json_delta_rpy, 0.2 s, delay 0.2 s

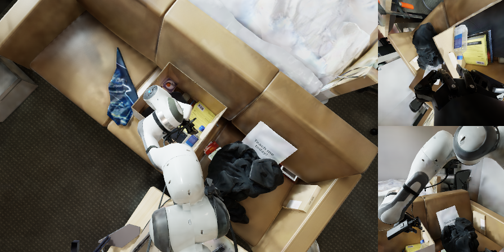R 487 310 340, -1 -60 -80, 41 73 -55, 39. Camera 411 292 1505, 6 4 -100, 55 -83 0

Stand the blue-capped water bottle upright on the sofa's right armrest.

{"arm": {"position": {"x": 6.8, "y": 2.6, "z": -21.6}, "rotation": {"roll": -1.0, "pitch": -0.7, "yaw": -0.7}}}
